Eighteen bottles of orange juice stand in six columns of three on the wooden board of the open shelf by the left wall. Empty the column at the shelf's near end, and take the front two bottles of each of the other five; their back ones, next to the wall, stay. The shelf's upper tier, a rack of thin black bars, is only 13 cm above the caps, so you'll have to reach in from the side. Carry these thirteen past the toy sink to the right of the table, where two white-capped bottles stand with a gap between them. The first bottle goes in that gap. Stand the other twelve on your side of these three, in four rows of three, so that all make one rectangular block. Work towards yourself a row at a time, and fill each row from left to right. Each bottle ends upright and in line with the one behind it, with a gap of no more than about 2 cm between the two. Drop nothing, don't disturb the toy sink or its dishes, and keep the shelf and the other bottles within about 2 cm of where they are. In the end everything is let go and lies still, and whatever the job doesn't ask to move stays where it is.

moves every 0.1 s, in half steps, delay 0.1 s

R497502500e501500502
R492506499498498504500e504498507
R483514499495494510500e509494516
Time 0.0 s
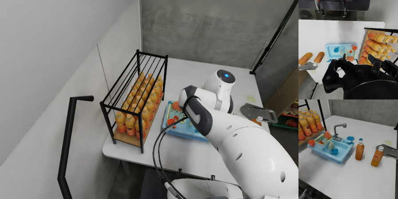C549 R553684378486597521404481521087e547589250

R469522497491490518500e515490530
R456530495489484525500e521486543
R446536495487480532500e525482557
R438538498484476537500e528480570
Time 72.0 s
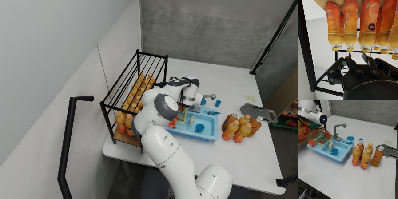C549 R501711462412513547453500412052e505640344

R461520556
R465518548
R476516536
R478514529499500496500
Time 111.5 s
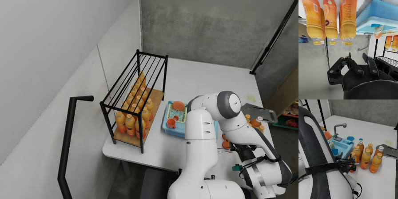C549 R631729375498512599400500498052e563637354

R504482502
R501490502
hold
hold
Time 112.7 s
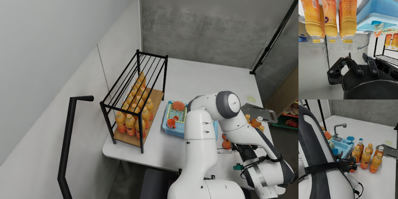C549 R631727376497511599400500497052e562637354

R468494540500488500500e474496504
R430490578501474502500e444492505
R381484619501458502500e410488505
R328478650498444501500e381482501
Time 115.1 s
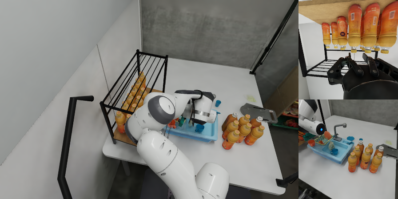C549 R513712421410515540459499409052e500630335

R496500498
R495504497
R497506497
R500506497
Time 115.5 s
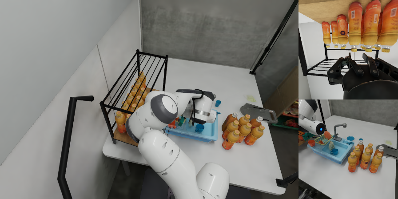C549 R512711421410514541459499409052e501629335

R502504499
hold
hold
hold
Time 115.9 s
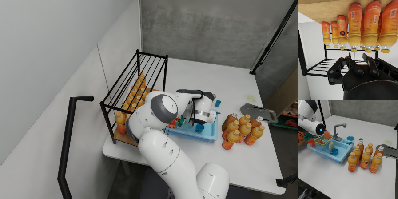C549 R512712421410514541459499409052e501629335

hold
R475506513
R449512527501498502500
R434514537
R427510541
R432504537
R449500530
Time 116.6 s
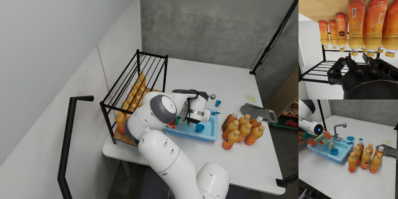C549 R503714425409513539460501408052e500630334

R461496525
R468496521
R474496519
R476496518
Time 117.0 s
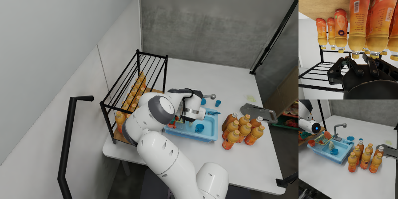C549 R498714427409513539461502408052e498630333

R480496514
R485496510
R489496509
R489496509
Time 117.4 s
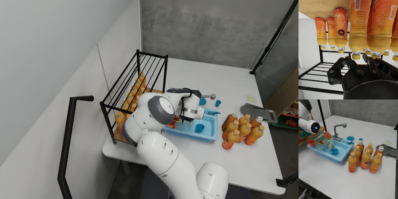C549 R497714428409513539461502408052e498630333

R489496509
R489496509
R491498505496500501460
R494500502497500500460
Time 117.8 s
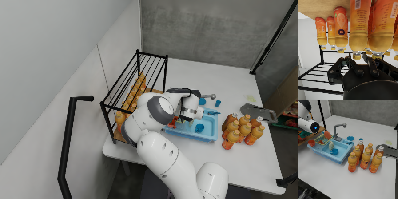C549 R496714429409513540460500408044e497630332

R498500501499500498460
R501500502500500500460
R503500500502500499466
R503500500502500499467
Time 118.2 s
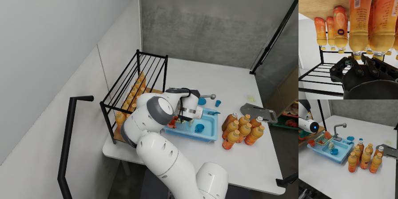C549 R496714429409513540460500408033e497630332

R502500499502498499467
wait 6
R503484497
R505468496
R505468496
R503470497
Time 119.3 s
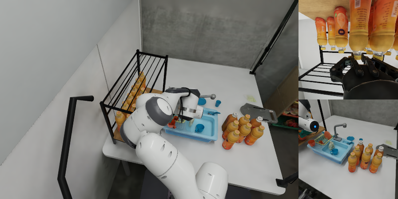C549 R497713429409515539460501408032e496630331

R499472496
R497476497498500507490
R496476495498500507490
R496476495498500507490
R496476495500500506490
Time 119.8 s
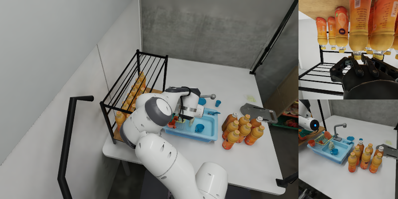C549 R497713429409516539460501408032e496630331

R496476495
R497478497
R499484496
R500490497
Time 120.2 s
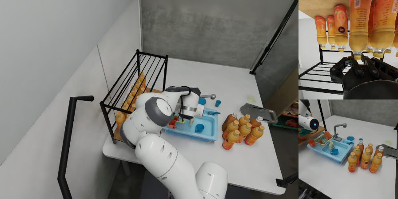C549 R496710429409514539461500408032e496629330

R502496499
hold
hold
hold
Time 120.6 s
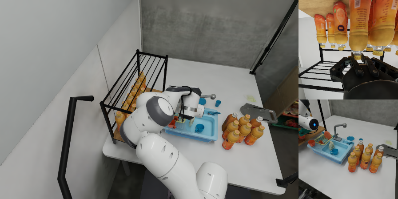C549 R497709429409514539460500408032e497627330

hold
R523470493
R547438487500502500490
R577408480
R594388475501508502490
R595400470500510503490
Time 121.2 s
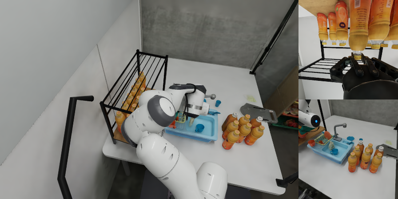C549 R506700427409515539460501408032e499624329

R586422469500510503490
R577442467500510503490
R547464478
R550476479498506501490
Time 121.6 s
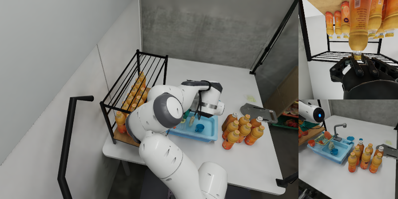C549 R521690421412514545455500411032e503618328

R559482479500506500490
R574484476501506502490
R565484484503506500490
R570488483504506499490
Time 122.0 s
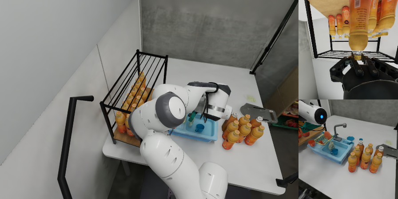C549 R530690417413514548451497413032e506617329

R573492481506506498490
R580496474506508498490
R564496483505506496490
R570500480506506495490
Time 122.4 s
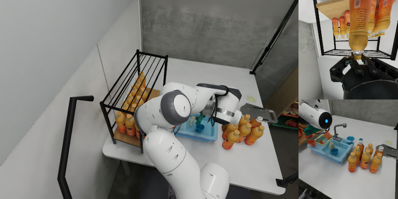C549 R540690413416513552447497415032e511616332

R571502479506506495490
R579506473505508493490
R566504479503506495490
R570506478503506495490
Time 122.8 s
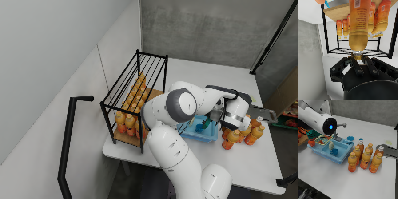C549 R550690408418512557443497418032e516617336

R573508475503508495490
R582510470504510492490
R566510476504506492490
R569510473502508493490
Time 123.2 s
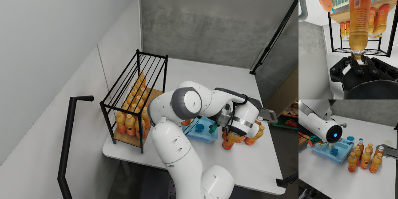C549 R562692403422512562438498422032e522618340

R572512471502508493490
R581516466502510493490
R566514473502506493490
R570518472502508493490
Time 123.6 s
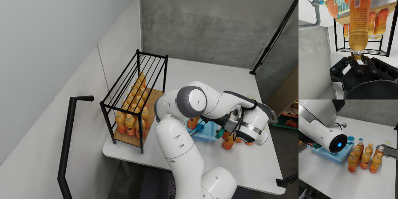C549 R572693398426512567433498426032e528620343

R572522471500508494490
R579528467500510494490
R562524474500506494490
R566528473500508494490e541552539
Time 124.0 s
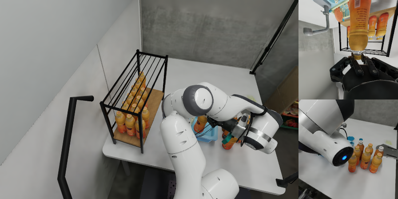C549 R581696393431512571428498430032e534622346

R569530470500508494490e545558541
R577536467500510494490
R564532477500506494490
R570534475500508494490
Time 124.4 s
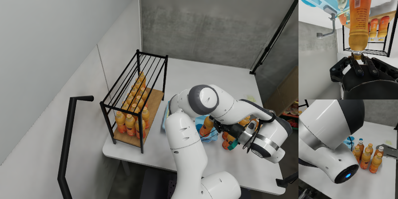C549 R590699387436512576424498435032e541626350

R575534474500508494490
R582538467500510494490e561572535
R566532476500508494490e548572532
R570534472499508496490
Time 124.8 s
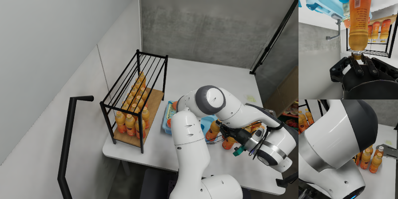C549 R601702381442512580419499441032e550631353

R572540468499508496490
R580542464499510496490
R568534472499508496490e552574521
R574534469500510497490e555578519
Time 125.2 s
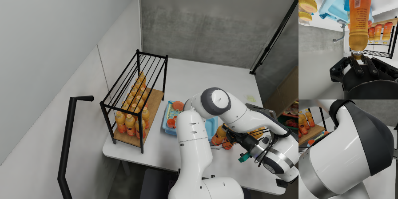C549 R609706376447512584416499446032e557637355

R575536468499510496490
R581544463497512497490
R566538470497508497490
R572536471499510498490e556570505
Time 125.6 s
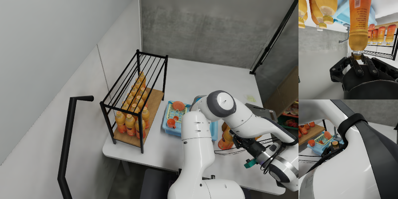C549 R618710371453513587412500453032e565643355

R579536473499510498490e558572501
R588540470499512498490
R570538475498508501490
R575538481498510504490
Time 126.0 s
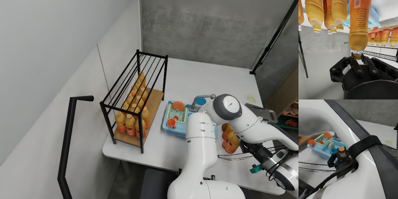C549 R630714366460513591408502460032e573649355

R582538486498512504490e555552490
R593542489498514504490e558550485
R577538492497510503490
R579548501496512501490
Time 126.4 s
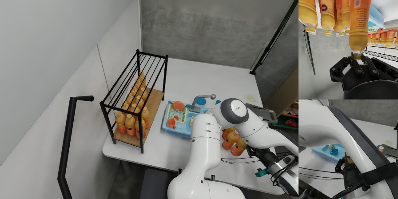C549 R640716363466512593406502466032e580652353

R586556511494514502490
R588558520494516502490
R581564537497516503490
R574568550497516503490
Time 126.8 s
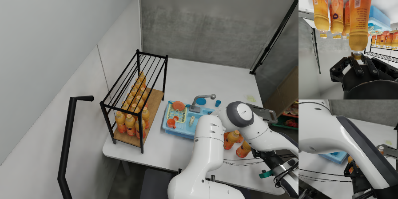C549 R649722365472513595404502472032e584654351

R560562552498516504490
R545560559498514504490
R533556558498514504490
R528552555498514504490
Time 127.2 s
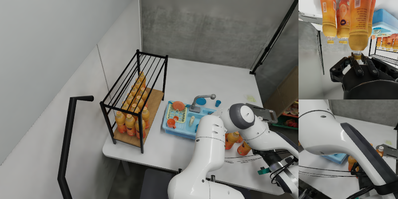C549 R655730373477513596403502477032e584656351

R523546549498512504490
R518542540498510504490
R516538531500510503490
R515534524500510503490
